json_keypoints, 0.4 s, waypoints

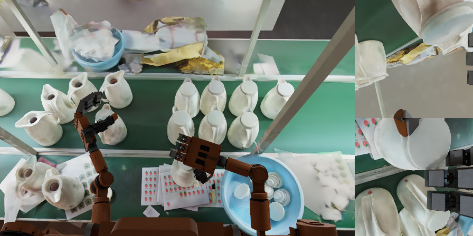R 360 -90 221, 16 -16 -97, -94 -32 -10, 44, tips -129 -50 135, -173 -124 125, -113 -124 127, -91 -149 114. L 572 285 285, 42 -88 -22, 66 46 -59, 115, tips -131 43 141, -208 171 112, -182 201 110, -153 225 99. Camera 27 -47 1271, 47 2 -88, 1 -100 -2
{"right": {"points": [341.2, -71.4, 337.9, 390.4, -80.3, 224.2, 330.2, -100.7, 217.7], "thumb": [-129.0, -50.0, 135.0], "index": [-172.9, -124.4, 125.2], "middle": [-113.1, -124.3, 127.5], "ring": [-90.8, -149.4, 114.4]}, "left": {"points": [521.1, 391.1, 310.9, 616.2, 316.6, 244.9, 527.1, 254.3, 324.7], "thumb": [-131.1, 42.5, 140.8], "index": [-207.5, 170.8, 111.6], "middle": [-182.4, 201.0, 110.2], "ring": [-152.8, 224.9, 99.3]}}

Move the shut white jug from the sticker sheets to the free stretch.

{"right": {"points": [340.2, -72.4, 377.8, 389.2, -80.9, 264.2, 330.6, -101.0, 257.5], "thumb": [-129.0, -49.0, 135.9], "index": [-171.9, -123.6, 125.4], "middle": [-113.0, -124.2, 127.5], "ring": [-91.2, -149.8, 114.4]}, "left": {"points": [520.1, 392.4, 313.5, 615.7, 318.7, 247.8, 527.3, 255.8, 326.3], "thumb": [-130.8, 42.6, 140.8], "index": [-207.0, 170.4, 112.1], "middle": [-182.3, 200.9, 110.3], "ring": [-152.9, 225.0, 99.3]}}
